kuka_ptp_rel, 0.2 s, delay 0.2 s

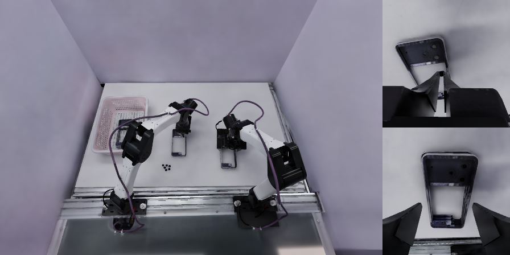R joints 20 90 56 -43 6 23, 267 -209 51, 26 -1 -97, -7 -100 0, 91. L joints -37 128 105 -54 -5 -28, 364 26 40, 23 -7 -97, -16 -99 3, 9. Camera -158 5 961, 52 -2 -85, -3 -100 1

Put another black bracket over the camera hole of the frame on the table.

R: GRIP(91.6)
L: PTP_REL {A1 -0.08, A2 -0.21, A3 -0.42, A4 0.35, A5 -0.22, A6 -0.12}
L: GRIP(0.0)
